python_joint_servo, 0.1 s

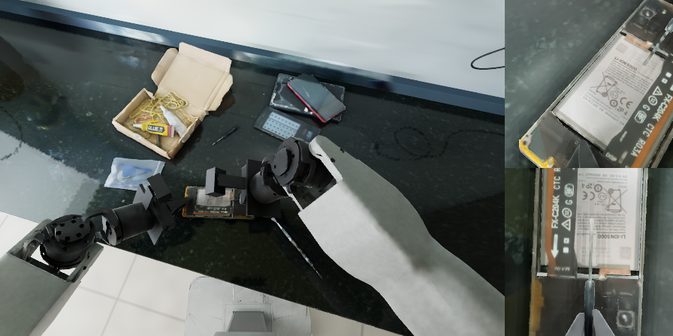R joints -3 -27 39 112 40 -41 75, 365 3 38, -1 42 -91, 100 2 0, 4. L joints -26 32 -13 -114 2 21 34, 362 128 21, 45 -66 -60, -82 -58 1, 0. Camera 240 -15 524, 38 0 -93, 2 -100 0
right.servo_j([-0.050, -0.472, 0.673, 1.947, 0.692, -0.710, 1.310])
right.gripper.move(0.004)
left.servo_j([-0.451, 0.561, -0.230, -1.986, 0.038, 0.371, 0.592])
left.gripper.move(0.000)

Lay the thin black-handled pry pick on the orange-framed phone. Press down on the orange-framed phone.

right.servo_j([-0.022, -0.443, 0.646, 1.925, 0.719, -0.682, 1.311])
right.gripper.move(0.000)
